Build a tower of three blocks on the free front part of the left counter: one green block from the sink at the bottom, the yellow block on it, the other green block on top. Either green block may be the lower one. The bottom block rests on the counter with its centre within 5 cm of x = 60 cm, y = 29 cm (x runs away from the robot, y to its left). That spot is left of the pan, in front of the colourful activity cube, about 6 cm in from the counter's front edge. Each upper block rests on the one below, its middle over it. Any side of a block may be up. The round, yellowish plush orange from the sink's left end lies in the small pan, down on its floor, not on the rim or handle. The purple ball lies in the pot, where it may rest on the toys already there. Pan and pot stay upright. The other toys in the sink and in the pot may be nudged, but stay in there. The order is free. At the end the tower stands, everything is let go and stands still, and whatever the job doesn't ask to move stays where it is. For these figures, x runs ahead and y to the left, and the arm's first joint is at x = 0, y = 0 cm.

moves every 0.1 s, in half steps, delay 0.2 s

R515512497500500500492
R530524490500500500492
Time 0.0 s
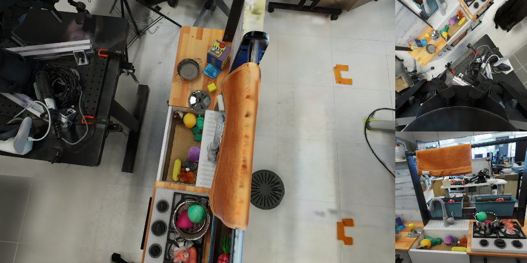C578 R413612330500600499424499435085

R552550482498498499492
R567574474497496501490
R584606462496490500500
R597632455491486500500
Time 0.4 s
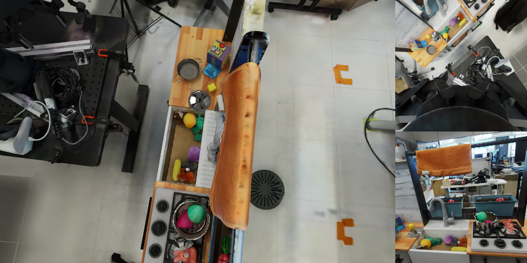C578 R416614329500600498424499435077

R606654446488482501500
R611670442485478499500
R612680438482472500500
R613684437480470499500
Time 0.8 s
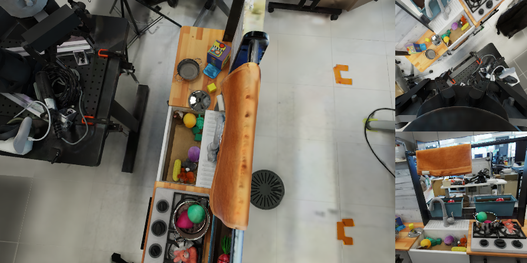C578 R428628324501600495427497431074

R611688436478466500500
R609690437476464499500
R607692436474462498500
R607692436474462498500
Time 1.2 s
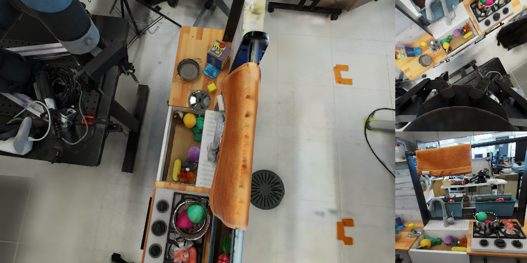C578 R444652314504599486438491422074

R605692435473460500500
R603692436473460500500
R603692434473460500500
R603692434474460498500
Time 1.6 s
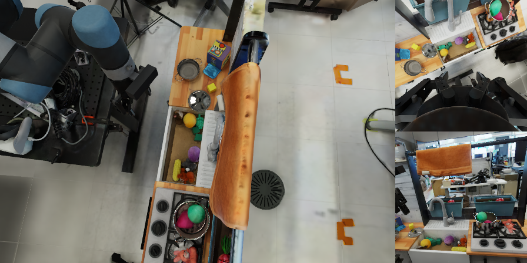C578 R456671307507597477449484416074

R603692434474462498500
R602692433476464499500
R599692434476466499500
R597692433479468498500
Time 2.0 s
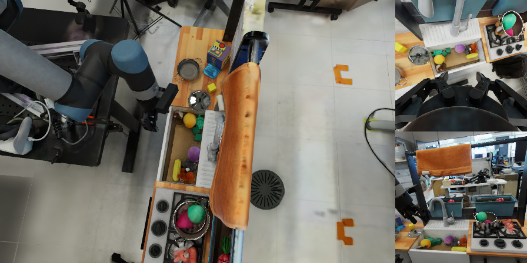C578 R471697297514593467465473410074

R590682438482472500500
R584672442485476499500
R570652446488482501500
R559634451491486500500
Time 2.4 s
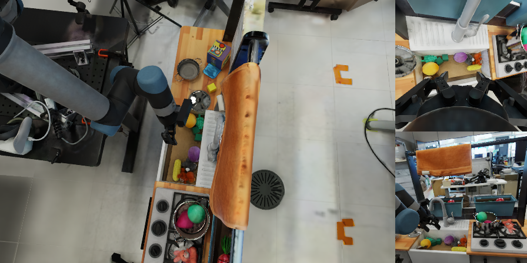C578 R483718290519590461476466409074

R543610459493490501500
R533590465496494500500
R520568474
R512548481
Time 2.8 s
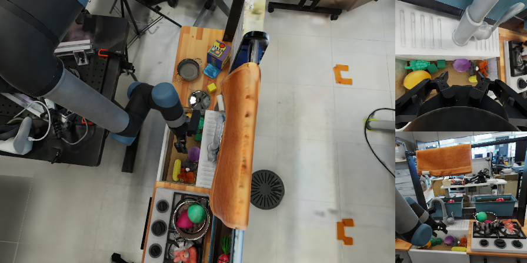C578 R491733284522589459481462409074

R505532487
R501520494
R497514496
R496510498
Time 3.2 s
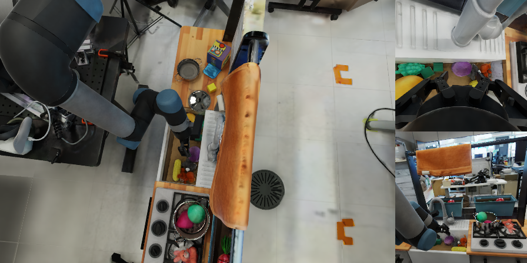C578 R493738282522588458482462409074

R496506498
R498504499
hold
hold
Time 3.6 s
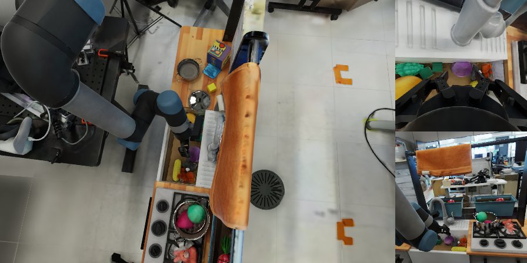C578 R492739281522588458482462409074

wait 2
R504512497497500501500
R507524490494502499500
R512542481494502499500
R515556474
R518562473
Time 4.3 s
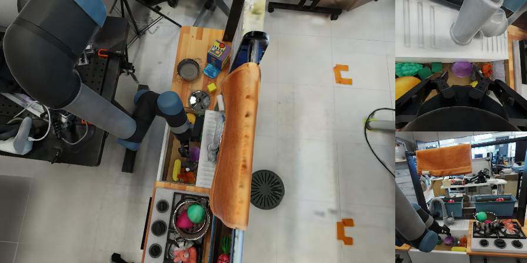C578 R493741281522588457482461410074

R517562471
R515550476
R510536480
R506522488
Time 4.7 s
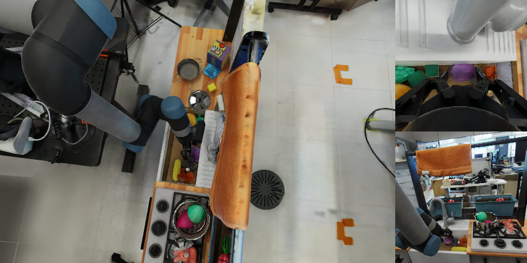C578 R494748278522587456481460410074

R504512493
R502506496500500500460
R501504498500500500460
R501502498500500500460
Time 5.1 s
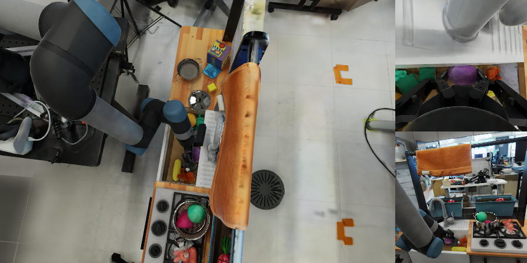C578 R495751276522587456481460411074

hold
R500502500500500500460
R500500500500500500460
R499500502500500500460
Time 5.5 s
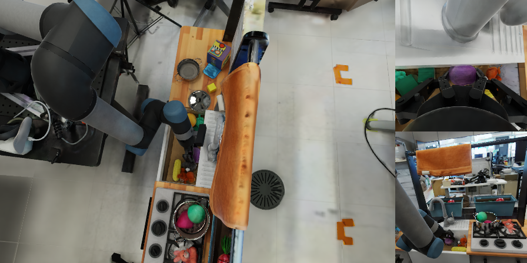C578 R496752276522587456481460411063

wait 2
R495484509
R491466518
R484434528
R480406535
R476370517503496499490
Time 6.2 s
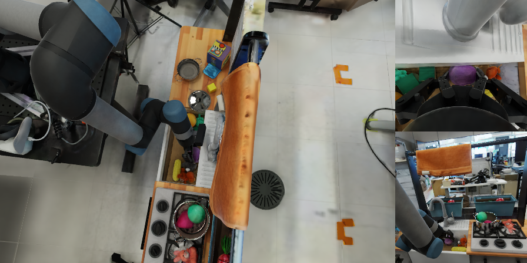C578 R495750277522587456481460410063

R473342495506492501490
R474326458510486503490
R475320422513482502490
R478324390514478503490
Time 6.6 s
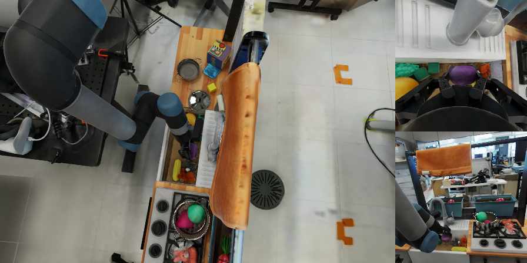C578 R492735278522588458483461409063

R481332367516476504490
R483346345519474503490
R485356331521472504490
R489370319521472504490
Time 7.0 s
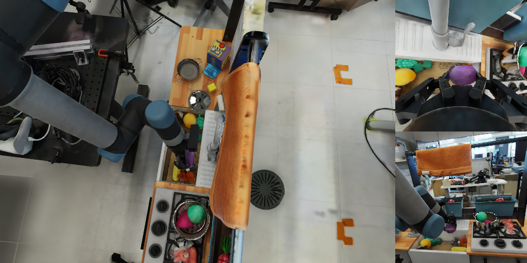C578 R489715265524591466492467406063

R492380309521470504490
R493396303519472503490
R494410297519474503490
R494440304516476504490
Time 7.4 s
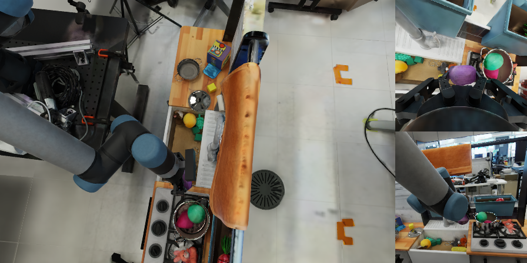C578 R488703246525594476503475403063

R496464314514480503490
R496504345511484501490
R497536375508488502490
R497554413506492501490
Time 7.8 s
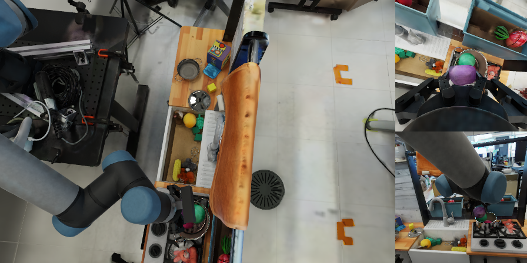C578 R487695220525596486514482403063

R500562444504494500490
R500552469
R500542482
R500528491
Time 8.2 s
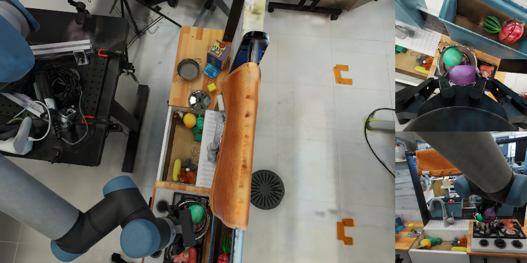C578 R487702210525596490517485403063

R500516496
R502508496500500500520
R501504498500500500520
R501500498498500499520
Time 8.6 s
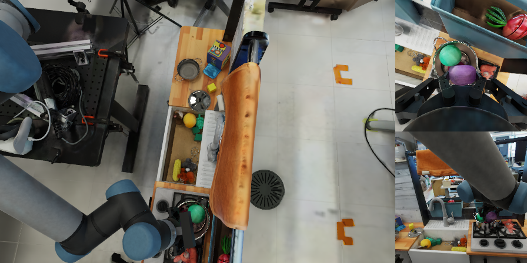C578 R487705210526596490518486403063

R501500498498500499520
R501498498498500499514
hold
hold
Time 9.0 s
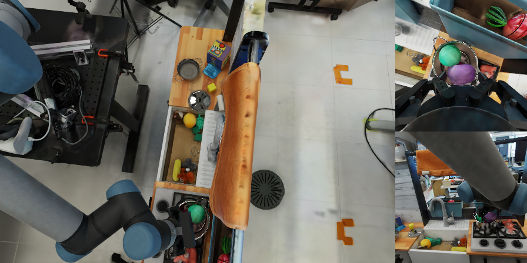C578 R487705209526596490518485403082

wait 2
R499480502
R496460503
R491442531504504502500
R486428558507508504500
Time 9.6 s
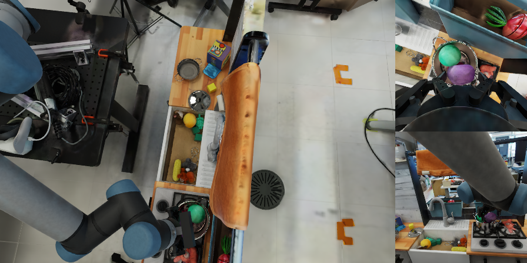C578 R487705209526596490518485403083

R487444608514520507500
R489464649521530511500
R494494683531544514486
R498518706538552517486
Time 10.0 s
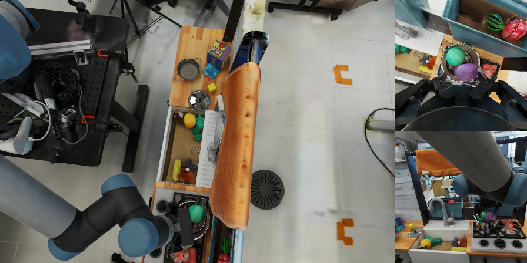C578 R485699218523597492513489401083

R502538716544562520486
R504552720549568523490
R507564719553574523500
R510570718555576524500
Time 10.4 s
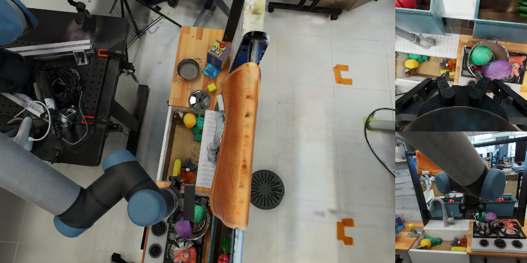C578 R485702242516599504490506401069

R511580717557578525500
R512588715556578526500
R512598710554574525500
R513604707553570525500
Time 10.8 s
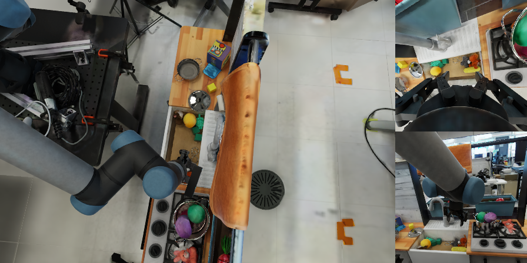C578 R486711268511597523458525413069

R514604692545562521500
R516604676540554518500
R513598650531542514500
R513592628526532511500
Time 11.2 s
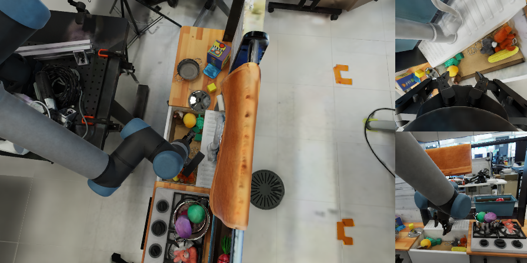C578 R487724291511591539433536435069

R512580600516522508500
R510570577511514505500
R508552554507508504500
R506538537504504502500
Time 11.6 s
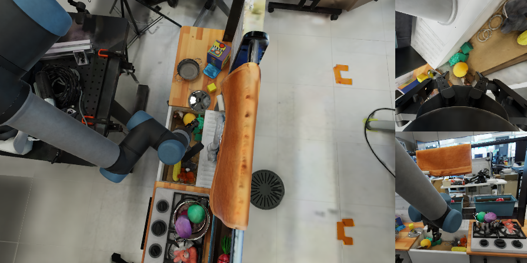C578 R489734306512588546424539448069

R504524522
R504514513
R504506509
R504502505
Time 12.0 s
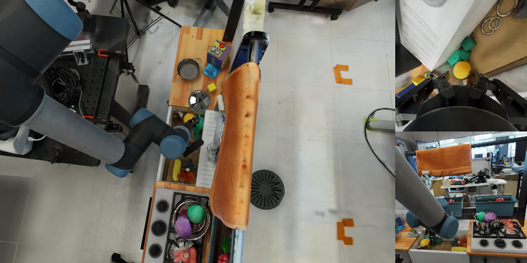C578 R489739310512587547423539449069

R504500502
hold
hold
hold
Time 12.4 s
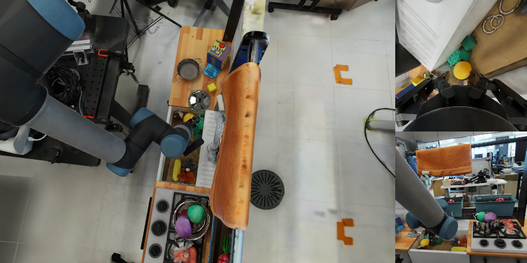C578 R490739310513587548423539449069

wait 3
R501514507
R504528513
R507544522
R510558530498502499500
R510560532
R510560532
R508548524
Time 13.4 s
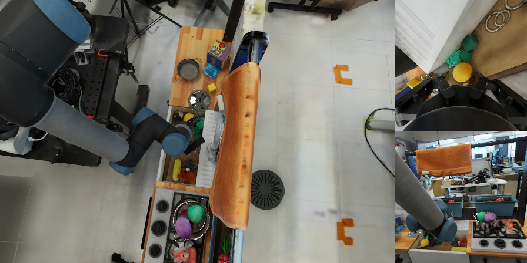C578 R490744313513587547423539450069

R506536519
R504522513
R503514508
R502508505498500499460
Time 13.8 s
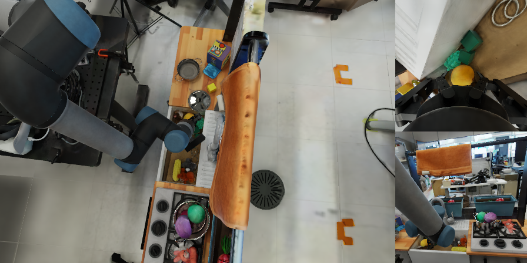C578 R491750316513587547423539450069

R501504503498500499460
R502504501498500499460
R499504502500500500460
R499504502499500502460
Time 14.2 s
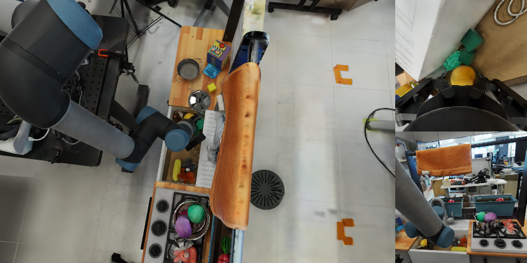C578 R492750316514587547423539450053

R497502501499500502460
R497502501500500500460
R500500500500500500460
hold
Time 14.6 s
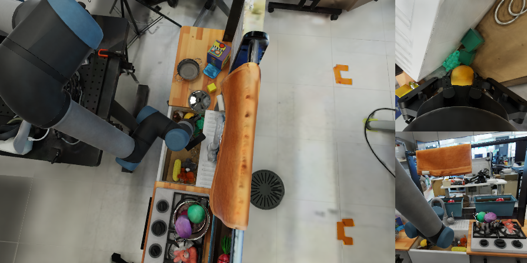C578 R492751316513588546423538449049

hold
R497484492
R496468482
R487438473
R480410465
R468376470496498500490
R460348477492496503490
